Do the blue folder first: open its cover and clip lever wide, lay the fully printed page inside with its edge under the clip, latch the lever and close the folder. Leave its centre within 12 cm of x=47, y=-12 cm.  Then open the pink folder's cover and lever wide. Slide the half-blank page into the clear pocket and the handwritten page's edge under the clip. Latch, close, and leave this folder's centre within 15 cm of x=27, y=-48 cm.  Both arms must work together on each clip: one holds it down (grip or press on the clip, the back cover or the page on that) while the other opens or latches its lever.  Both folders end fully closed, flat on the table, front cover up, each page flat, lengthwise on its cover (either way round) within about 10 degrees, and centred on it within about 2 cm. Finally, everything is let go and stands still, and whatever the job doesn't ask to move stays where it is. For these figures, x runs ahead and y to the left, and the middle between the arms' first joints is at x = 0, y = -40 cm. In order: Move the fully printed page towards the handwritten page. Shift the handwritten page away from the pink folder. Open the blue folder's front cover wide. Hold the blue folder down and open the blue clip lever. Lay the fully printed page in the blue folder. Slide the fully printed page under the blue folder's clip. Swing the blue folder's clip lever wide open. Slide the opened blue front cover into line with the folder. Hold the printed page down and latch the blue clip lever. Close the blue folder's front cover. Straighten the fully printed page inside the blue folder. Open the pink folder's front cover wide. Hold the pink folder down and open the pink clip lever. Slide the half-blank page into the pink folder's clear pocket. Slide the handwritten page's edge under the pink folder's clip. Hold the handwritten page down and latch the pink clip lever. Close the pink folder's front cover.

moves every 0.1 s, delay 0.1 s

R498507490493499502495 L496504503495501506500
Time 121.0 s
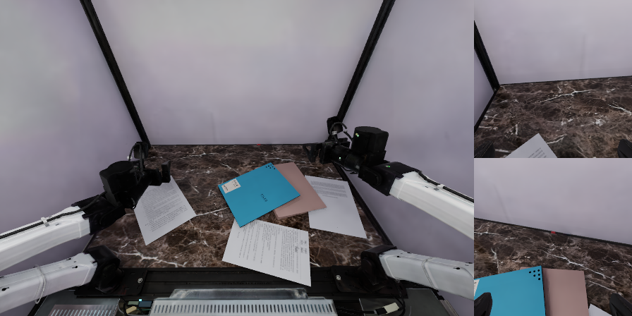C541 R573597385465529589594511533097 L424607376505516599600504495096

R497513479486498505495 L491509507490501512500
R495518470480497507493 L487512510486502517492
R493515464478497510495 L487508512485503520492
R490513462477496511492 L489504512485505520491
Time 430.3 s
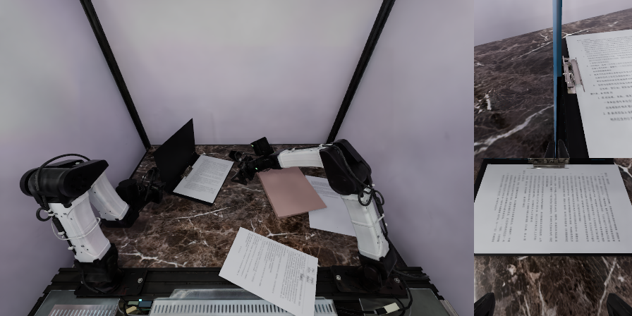C541 R498651400426564521532506594092 L414655391529534590594510466001

R499505501 L500497502
R498504501 L499497502
R498504501 L499497502
R498504501 L499497502
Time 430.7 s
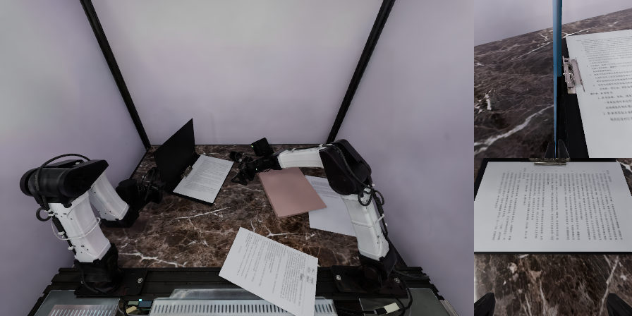C541 R498651400426564521532506594092 L414655391529534590594510466001

R499504501 L500497502
R499505501 L500498501
R500505501 L500497502
R500505500 L499498501
R500505500 L500498501
R500505500 L500498501
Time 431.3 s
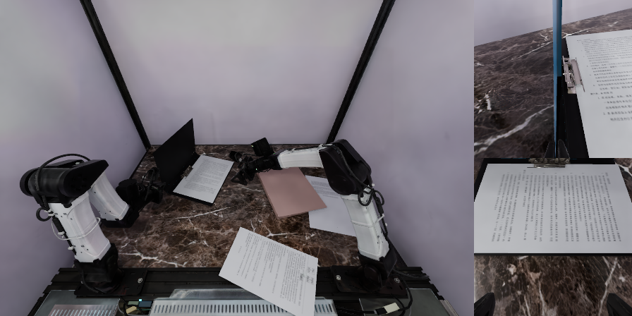C541 R498651400426564521532506595092 L414655391529534590594510466001

R500503500 L500498501
L499498501
L499498501
L499498501
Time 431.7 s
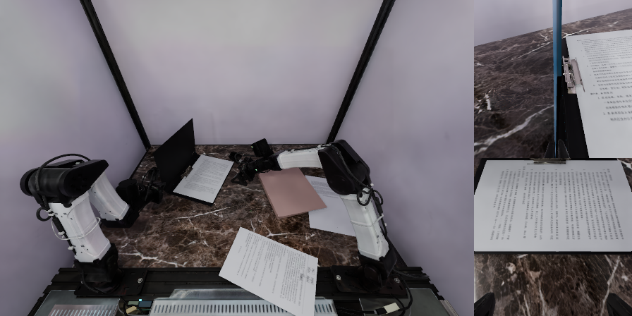C541 R498652400426564521532506594092 L414655391529534590594510466001

L500498501
L498496502502500500500
L497495504503499500500
L495493505504499500500
L494491506505499500500
L490490506506498501500
L487490507506498502500
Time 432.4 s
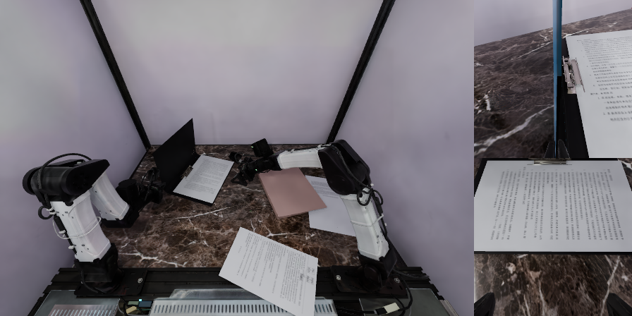C541 R498652400426564521532506594092 L414655392529533590594509466001

L483489508506497503500
L479489509506497505500
L474489509507496506500
L471489510507495508500
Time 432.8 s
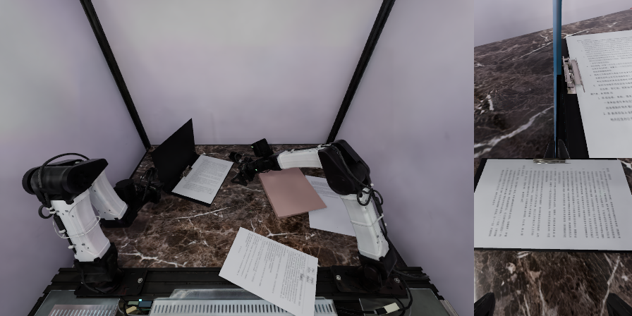C541 R498652400426564521532506594092 L412655392531533589593509465001

L469488511507495508500
L469488511507495509500
L469488511507496509500
L469488511507496509500
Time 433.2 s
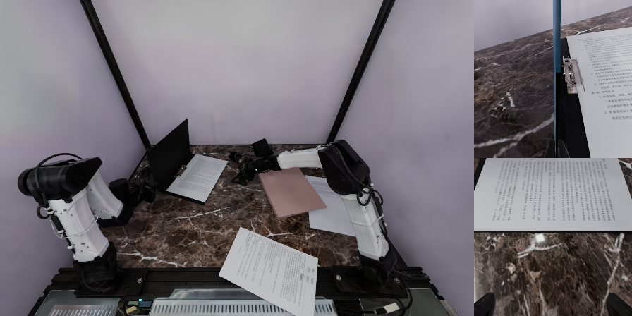C541 R498652400426564521532506594092 L405655393527533591593515467001

L470488511508496509500
L470488510508496510500
L470488510508496511500
L469488510508496512500
